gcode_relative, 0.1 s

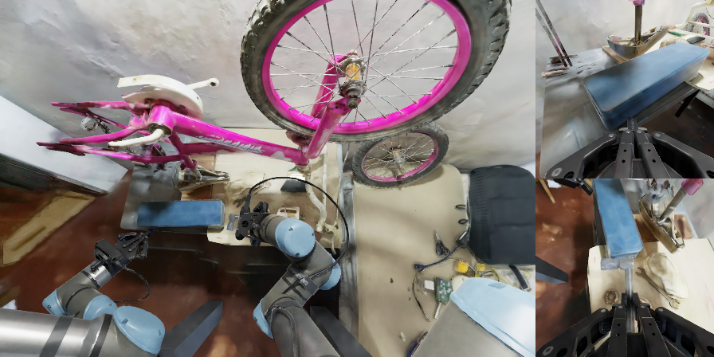R 439 46 120, 22 42 -88, 97 -17 16, 13. L 389 423 22, 70 -43 -57, -52 -85 0, 0. Camera 348 -30 923, 28 3 -96, 4 -100 -2

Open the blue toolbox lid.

T1 G91 G1 X0.0 Y0.0 Z0.0 A0.0 B0.0 C0.0 S0.0
T2 G91 G1 X0.9 Y0.2 Z2.5 A0.0 B0.0 C0.0 S0.4
